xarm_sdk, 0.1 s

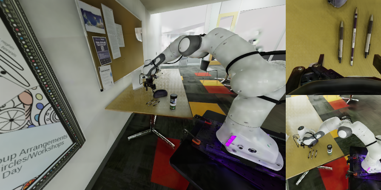R 730 -162 131, -1 -2 -100, -100 -4 1, 90. Camera 58 556 590, 66 -60 -45, -69 -72 -7
arm.set_servo_cartesian([729.9, -161.5, 131.1, 179.5, -1.1, -87.4])
arm.set_gripper_position(850)

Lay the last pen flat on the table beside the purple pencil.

arm.set_servo_cartesian([729.6, -158.6, 129.7, 180.1, -0.1, -87.5])
arm.set_gripper_position(849)
